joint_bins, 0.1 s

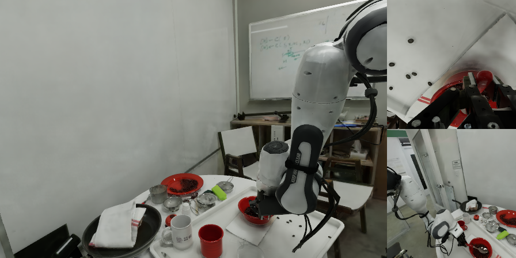R joints 10 54 -21 -121 1 183 56, 558 -163 92, 17 -29 -94, 84 54 -1, 16. Camera 361 560 628, 56 -80 -24, -83 -56 -7

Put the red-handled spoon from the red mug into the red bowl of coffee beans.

128 128 128 128 128 128 128 1
